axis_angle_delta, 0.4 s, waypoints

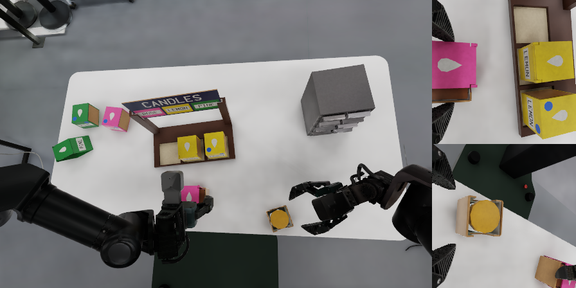R 299 -312 52, -26 59 -76, 92 40 0, 76. L 335 -6 53, 37 1 -93, 3 -100 0, 82. Camera 305 -201 861, 24 16 -96, 4 -99 -15

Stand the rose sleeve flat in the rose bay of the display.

right position: 0.0 0.0 0.0; rotation: -0.24 0.40 0.88 0.1; gripper: 7.6
left position: -0.3 -0.1 0.4; rotation: -0.18 -0.16 -0.97 0.2; gripper: 6.5
